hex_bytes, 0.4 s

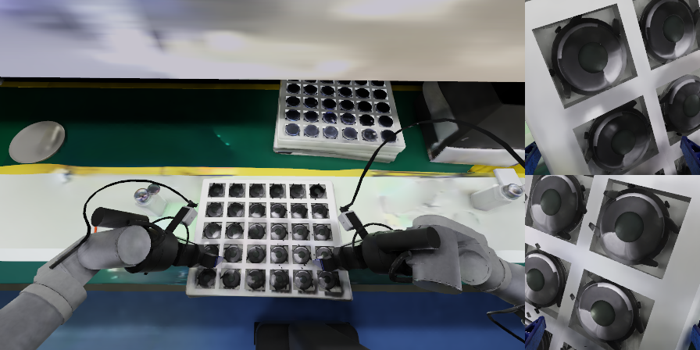R 195 678 83, -43 89 14, 88 37 30, 103. L -152 679 90, 43 89 14, 88 -37 -30, 103. Camera 740, 1 90 44, 100 -1 0

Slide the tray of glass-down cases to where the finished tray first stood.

824AA76DA8067FE801005958A29956807806801000
